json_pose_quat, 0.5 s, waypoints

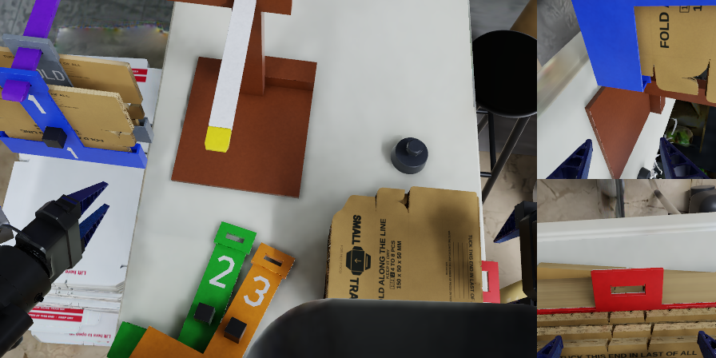R 275 -292 134, 0 9 -100, -100 8 0, 95. L 380 303 112, 82 -36 -44, 40 -16 90, 49. Camera 121 38 891, 36 1 -93, 3 -100 0
{"right": {"position": [0.275, -0.292, 0.134], "rotation": [0.031, -0.677, 0.734, 0.032], "gripper": 0.095}, "left": {"position": [0.380, 0.303, 0.112], "rotation": [0.447, 0.707, 0.467, 0.287], "gripper": 0.049}}

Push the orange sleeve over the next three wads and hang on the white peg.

{"right": {"rotation": [0.031, -0.677, 0.735, 0.032]}, "left": {"position": [0.311, 0.202, 0.099], "rotation": [0.241, 0.793, 0.543, 0.134], "gripper": 0.050}}
